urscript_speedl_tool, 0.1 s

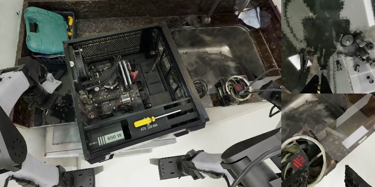R 548 570 247, 33 75 57, 84 5 -55, 43. L -332 713 204, -6 99 -9, 95 3 -31, 6. Camera 739, 7 93 36, 100 -8 0

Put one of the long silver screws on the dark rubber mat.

speedl(in_tool([0.000, 0.000, 0.000, 0.00, 0.00, 0.00]), a=5) # right
rq_move(137) # right
speedl(in_tool([-0.008, 0.005, 0.007, -0.01, -0.02, -0.02]), a=5) # left
rq_move(248) # left
